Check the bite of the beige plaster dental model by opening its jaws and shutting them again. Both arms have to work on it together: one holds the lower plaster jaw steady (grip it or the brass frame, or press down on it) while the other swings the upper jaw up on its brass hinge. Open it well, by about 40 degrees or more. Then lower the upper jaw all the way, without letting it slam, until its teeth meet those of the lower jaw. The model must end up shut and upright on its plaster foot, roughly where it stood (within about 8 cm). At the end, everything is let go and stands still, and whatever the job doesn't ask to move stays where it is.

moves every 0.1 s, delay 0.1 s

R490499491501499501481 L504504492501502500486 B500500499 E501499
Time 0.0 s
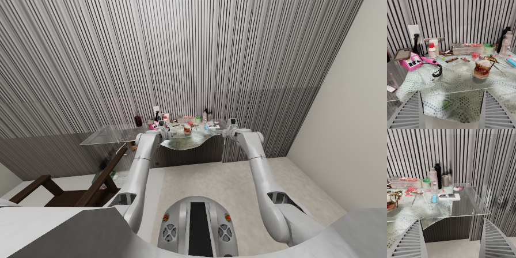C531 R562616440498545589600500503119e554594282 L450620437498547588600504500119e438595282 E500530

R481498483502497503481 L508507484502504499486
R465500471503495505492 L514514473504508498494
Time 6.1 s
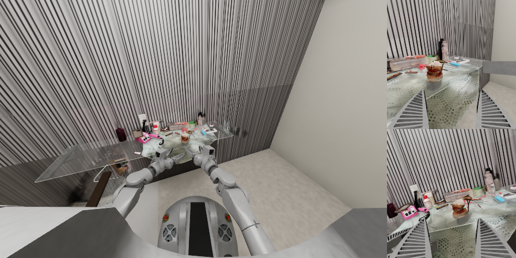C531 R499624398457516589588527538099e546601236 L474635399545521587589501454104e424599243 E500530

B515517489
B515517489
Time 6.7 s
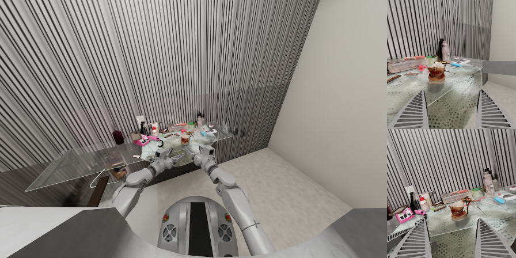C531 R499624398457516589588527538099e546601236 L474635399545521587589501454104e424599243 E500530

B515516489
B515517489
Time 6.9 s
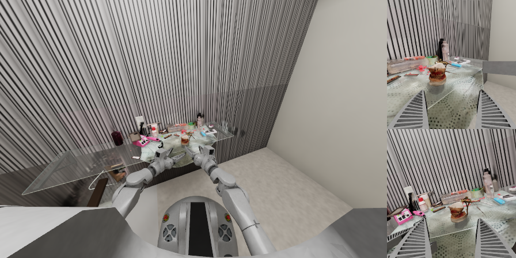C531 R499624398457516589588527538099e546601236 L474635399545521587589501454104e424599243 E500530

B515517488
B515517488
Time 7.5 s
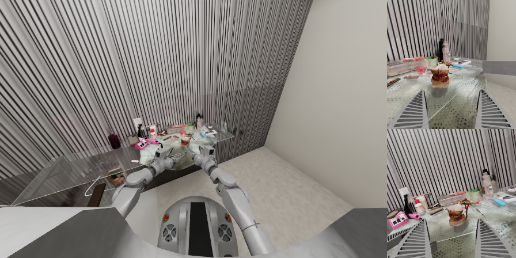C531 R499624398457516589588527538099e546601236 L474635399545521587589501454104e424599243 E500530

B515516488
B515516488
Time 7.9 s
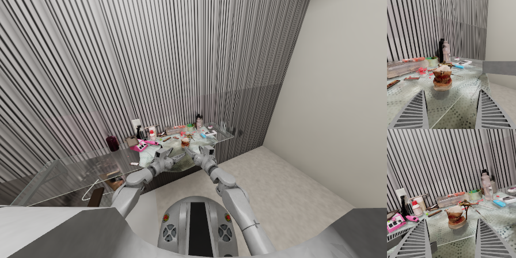C531 R499624398457516589588527538099e546601236 L474635399545521587589501454104e424599243 E500530

B515517489
B515517489
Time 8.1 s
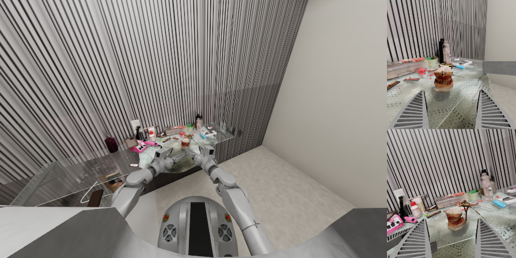C531 R499624398457516589588527538099e546601236 L474635399545521587589501454104e424599243 E500530

B515517489
B515517488
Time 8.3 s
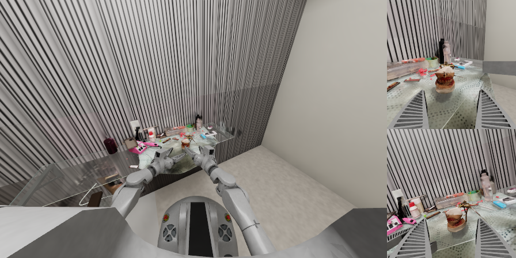C531 R499624398457516589588527538099e546601236 L474635399545521587589501454104e424599243 E500530

B515517488
B515517488
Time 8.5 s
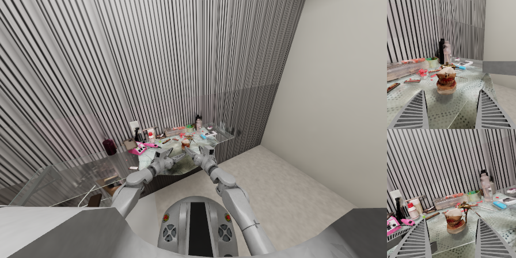C531 R499624398457516589588527538099e546601236 L474635399545521587589501454104e424599243 E500530

B511513492
B508509495
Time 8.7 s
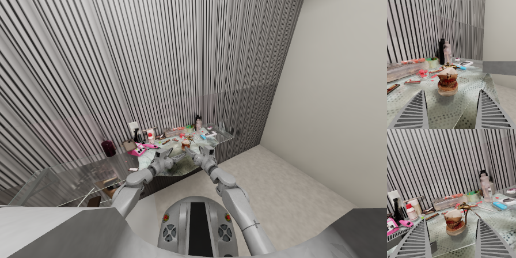C531 R499624398457516589588527538099e546601236 L474635399545521587589501454104e424599243 E500530

B504506498
hold
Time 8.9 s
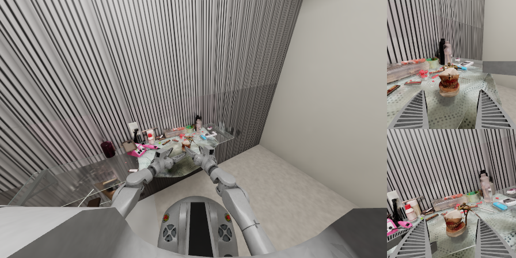C531 R499624398457516589588527538099e546601236 L474635399545521587589501454104e424599243 E500530

hold
hold
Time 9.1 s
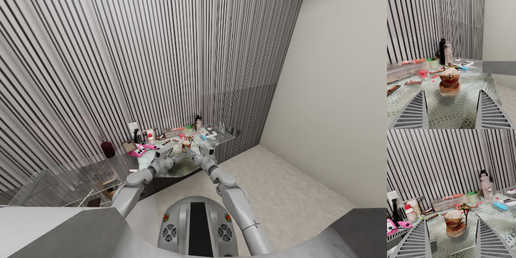C531 R499624398457516589588527538099e546601237 L474635399545521587589501454104e424599243 E500530

hold
R496507507 L502506507
R492513514 L504512514
R487515522 L509513523
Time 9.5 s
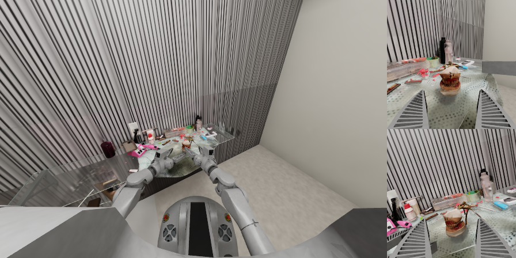C531 R498626400457516589588527538099e546601239 L474637400545522587589501454104e424599245 E500530

R485515528501500501500 L512512529
R489508521 L508505522
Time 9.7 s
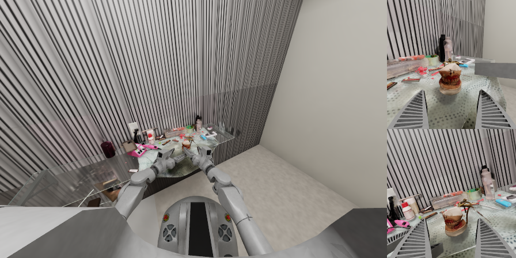C531 R495630404457516589588528538099e544601243 L476641404545522587589501454104e425600250 E500530

R489505522 L509503523
R487506524e499498529 L511506525
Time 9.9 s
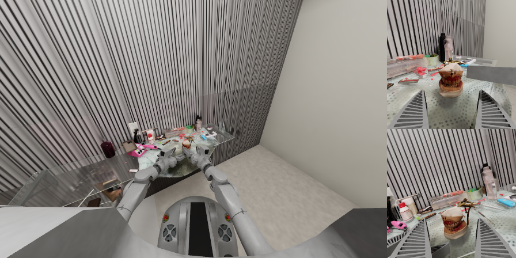C531 R493632408457515589588528538099e543601249 L478642408545522587589501454104e427600255 E500530

R489503522e501498526 L511503523
R494501520 L508500520
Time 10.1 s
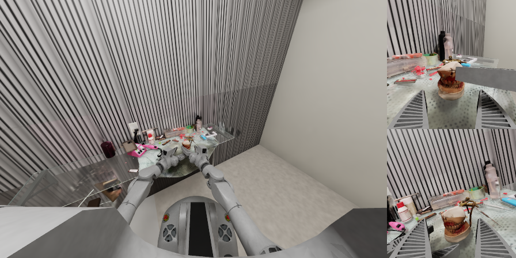C531 R491634413457515589588528538099e542600254 L480644412545522587589501454104e428600260 E500530

R493501517 L508501517
R492499515 L508500515
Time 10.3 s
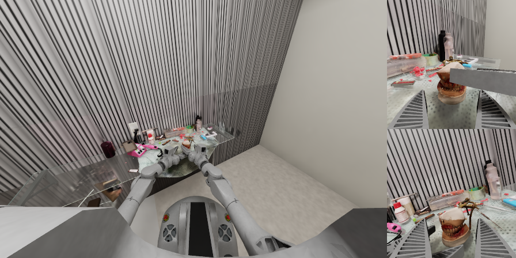C531 R490634416457515589588527538099e542600257 L481645415545522587589501454104e429599262 E500530

R493499512 L507500513
R495499509 L505499509
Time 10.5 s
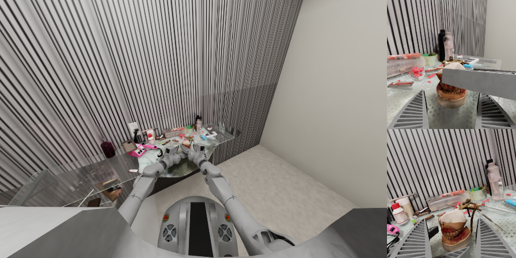C531 R489635418457515589588527538099e541599260 L483645418545522587589501454104e430599266 E500530

R496499507e505499509 L504499508
R497499507e506500509 L504499507
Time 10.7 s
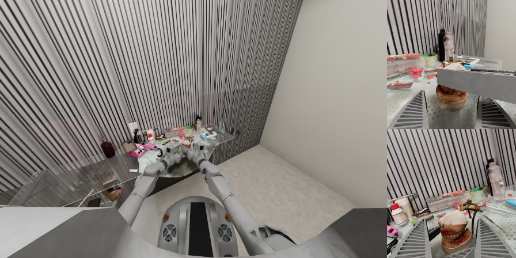C531 R487635420457515589588528538099e541598263 L483645420545521587589501454104e431598268 E500530

R500500508 L504499507
R498500507 L504499507
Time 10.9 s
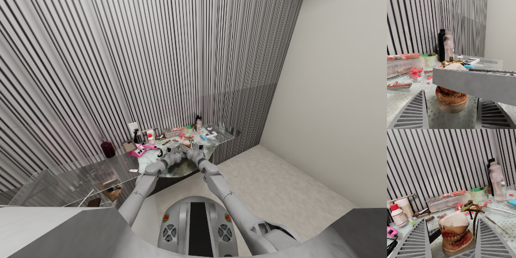C531 R487635422457515589588528538099e542598265 L484646421545521587589501454104e431598269 E500530

R497500506 L504500507
R497499505 L504499506
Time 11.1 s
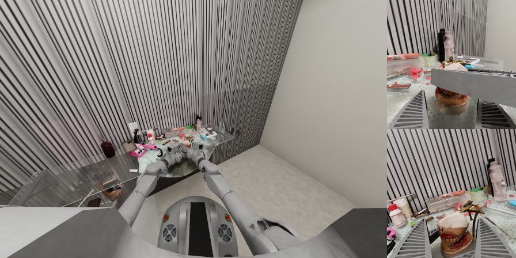C531 R486635423457515589588527538099e542598266 L484646422545521587589501454104e431598271 E500530

R498499503 L503499504
L502498502
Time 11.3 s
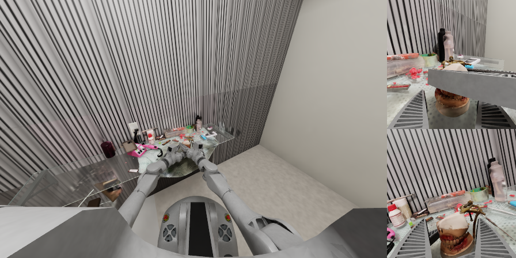C531 R486635424457515589588527538099e542597267 L485646423545521587589501454104e432597272 E500530

L502499502
L502499502
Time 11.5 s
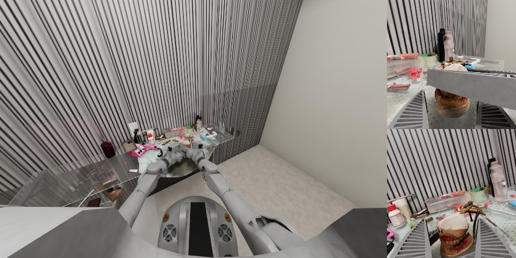C531 R486635424457515589588527538099e541597268 L485646423545521587589501454104e432597272 E500530

L501499501
hold
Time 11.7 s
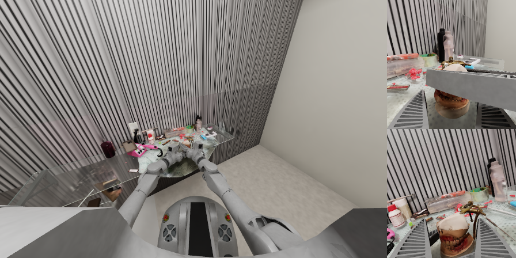C531 R486635424457515589588527538099e541597268 L485646423545521587589501454104e432597272 E500530

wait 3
R500500499500500500492 L501499500500501500492
R500500499500500500492 L501499500500501500492
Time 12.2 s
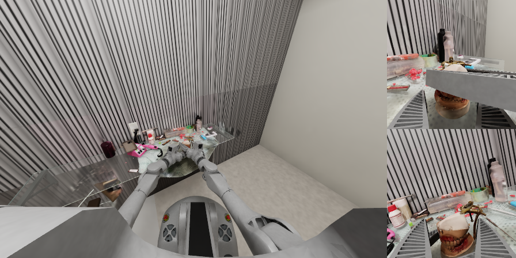C531 R486635424457515589588528538099e541597268 L485646423545521587589501454104e432597272 E500530

R500500500500500500484 L500500500500500500484
R500500500500500500484 L500501500500500500484
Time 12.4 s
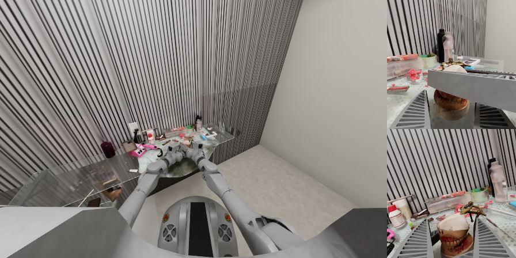C531 R486635424457515589588528538087e541597268 L486646423545521587589501454093e432597272 E500530

R500500499500500500484 L500501500500500500484
R500500499500500500484 L499501500500500500484
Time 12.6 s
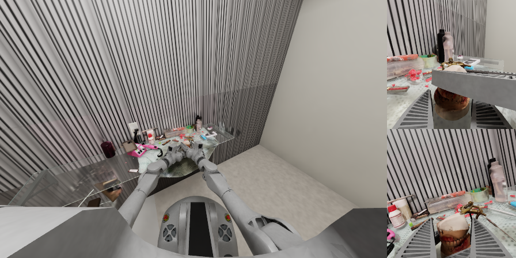C531 R486635424457515589588528538073e541597267 L486646423545521587589501454079e432597272 E500530

R500501500500500500484 L500500500500500500484
R499501500500500500484 L501500500500500500484
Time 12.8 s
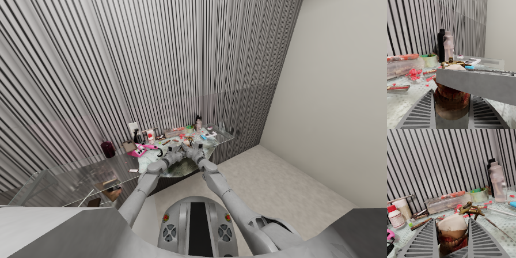C531 R486635424457515589588528538064e541597267 L485646423545521587589501454070e432597272 E500530

R499501500500500500492 L501500500500500500492
R499501500500500500492 L501500500500500500492
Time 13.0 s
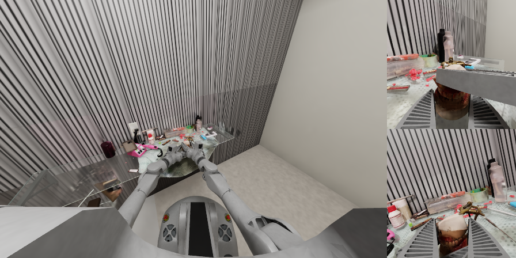C531 R486635424457514589588528538063e541597267 L485646423545521587589501454070e432597272 E500530

R499501500500500500492 L500500500500500500492
hold
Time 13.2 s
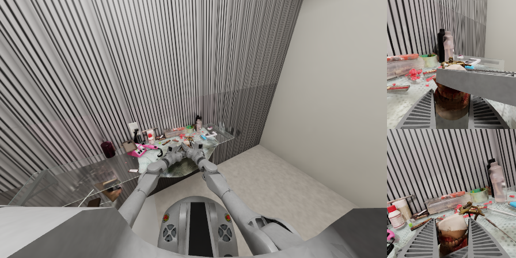C531 R486635424457514589588528538063e541597267 L485646423545521587589501454070e432597272 E500530

hold
hold
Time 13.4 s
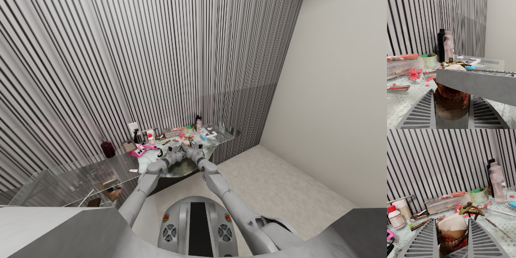C531 R486635424457514589588528538063e541597267 L485646423545521587589501454070e432597272 E500530

R499500499
R499500499498499500490
R499499500497499501490
R499499500496500502490
